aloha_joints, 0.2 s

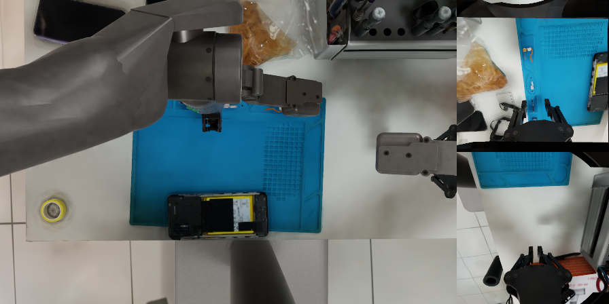R joints 103 60 -130 -123 38 52 36, 290 -215 108, 1 5 -100, 100 -5 1, 10. L joints -96 21 128 -94 -61 47 -28, 375 83 53, -1 -3 -100, -100 5 1, 39. Camera 306 60 618, -1 1 -100, -1 -100 -1
[-1.677, 0.367, 2.235, -1.634, -1.056, 0.814, -0.485, 0.53, 1.803, 1.039, -2.261, -2.139, 0.657, 0.908, 0.632, 0.14]

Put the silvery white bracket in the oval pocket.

[-1.736, 0.517, 2.254, -1.747, -0.993, 0.768, -0.523, 0.56, 1.803, 1.039, -2.261, -2.139, 0.657, 0.908, 0.632, 0.14]
